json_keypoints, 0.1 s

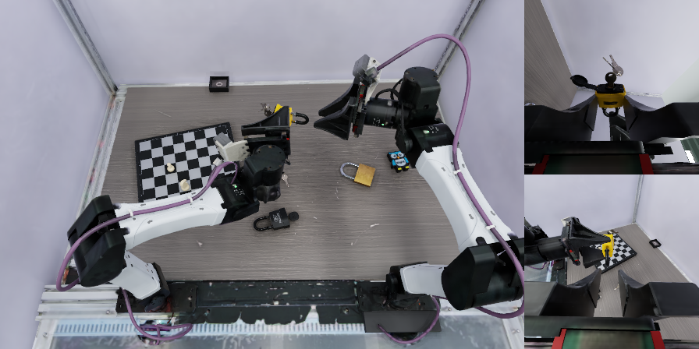R 314 -103 349, 30 95 -11, 95 -30 -8, 34. L 326 -19 329, 100 -1 -6, 6 8 100, 44. Camera -172 12 953, 49 2 -87, 0 -100 -3
{"right": {"points": [278.6, -217.3, 361.5, 288.3, -95.1, 350.9, 339.7, -111.6, 346.6]}, "left": {"points": [205.8, -17.0, 336.8, 327.6, -16.3, 361.3, 323.5, -21.1, 297.6]}}

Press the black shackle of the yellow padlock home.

{"right": {"points": [272.3, -220.4, 354.8, 279.8, -98.2, 343.4, 331.7, -114.0, 338.2]}, "left": {"points": [205.0, -16.8, 335.3, 325.4, -19.0, 337.4, 324.1, -20.5, 317.5]}}
